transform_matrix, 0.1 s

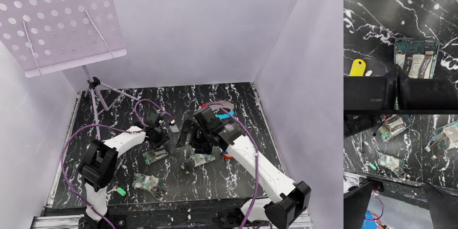R 246 -78 228, 35 41 -84, -14 -86 -48, 86. L 353 53 24, 17 -39 -91, -91 -40 0, 0. Camera -93 -18 974, 56 0 -83, -4 -100 -3
right matrix: 0.924 -0.143 0.355 0.246 -0.291 -0.865 0.409 -0.078 0.248 -0.481 -0.841 0.228; gripper: 0.086
left matrix: 0.366 -0.915 0.170 0.353 -0.829 -0.404 -0.387 0.053 0.422 0.001 -0.906 0.024; gripper: 0.000

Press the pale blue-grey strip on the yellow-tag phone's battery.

right matrix: 0.916 0.040 0.399 0.237 -0.159 -0.877 0.453 -0.059 0.368 -0.479 -0.797 0.237
left matrix: 0.351 -0.914 0.201 0.356 -0.818 -0.404 -0.409 0.050 0.455 -0.021 -0.890 0.042
